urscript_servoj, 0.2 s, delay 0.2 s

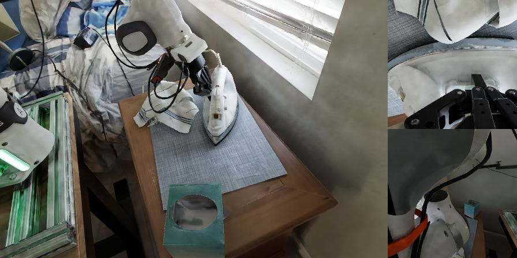R joints 30 43 -10 -134 56 195 2, 512 23 70, 31 -21 -93, 55 83 -1, 0. Camera 284 -493 546, 19 65 -74, 90 -41 -13
servoj([0.5294, 0.7581, -0.1785, -2.3328, 0.9690, 3.4024, 0.0391])
rq_move(255)

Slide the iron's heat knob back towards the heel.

servoj([0.5270, 0.7604, -0.1735, -2.3296, 0.9655, 3.4034, 0.0440])
